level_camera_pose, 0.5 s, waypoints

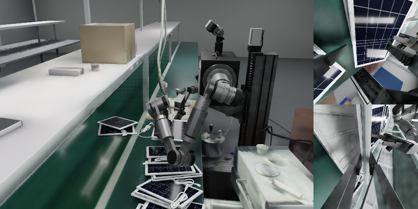R 94 660 1500, -41 39 -83, -4 -91 -41, 14. L 70 661 1371, 33 70 64, 8 -69 71, 88. Camera 728, 0 34 94, 100 0 0
R523665625459539417496409459014 L517665593533570564508431571088

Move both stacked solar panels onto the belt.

R522650625458538417496408460000 L513650574533570564509431571088
